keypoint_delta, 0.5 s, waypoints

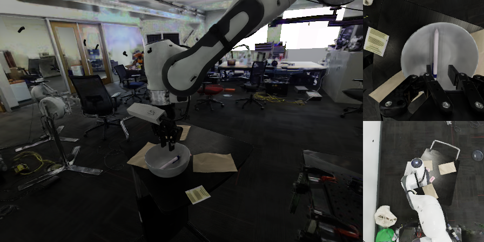R -66 348 542, 1 100 0, -77 1 64, 37. Camera 455, -2 42 91, 100 4 0

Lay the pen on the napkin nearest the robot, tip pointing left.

R497575500497500504502499496
